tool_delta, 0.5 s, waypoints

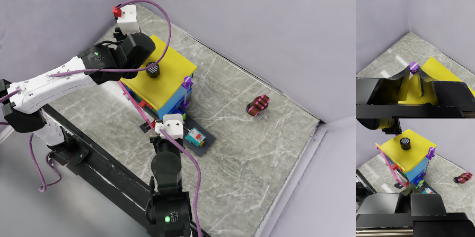R -32 561 122, -9 34 94, 100 0 9, 0. L -147 577 419, -5 37 93, 100 0 5, 22. Camera 883, 0 97 25, 100 0 0

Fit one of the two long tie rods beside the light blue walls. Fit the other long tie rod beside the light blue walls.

R500500500500500500501 L499496500503500498486
